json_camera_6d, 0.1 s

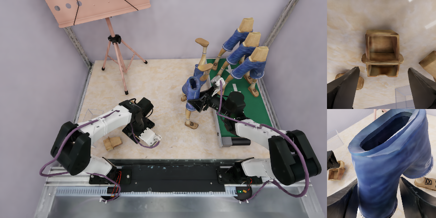R 141 -55 792, -81 -50 32, 58 -55 61, 59. L -141 103 866, 4 49 87, -64 68 -35, 73. Camera 860, -4 -50 -87
{"right": {"position": [0.141, -0.055, 0.792], "rotation": [0.126, -0.674, -0.728, 0.577, -0.547, 0.607], "gripper": 0.059}, "left": {"position": [-0.141, 0.103, 0.866], "rotation": [0.765, 0.545, -0.343, -0.643, 0.681, -0.351], "gripper": 0.073}}

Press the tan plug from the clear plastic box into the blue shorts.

{"right": {"position": [0.141, -0.055, 0.792], "rotation": [0.125, -0.674, -0.728, 0.577, -0.548, 0.606], "gripper": 0.018}, "left": {"position": [-0.136, 0.113, 0.896], "rotation": [0.754, 0.559, -0.344, -0.655, 0.677, -0.336], "gripper": 0.073}}
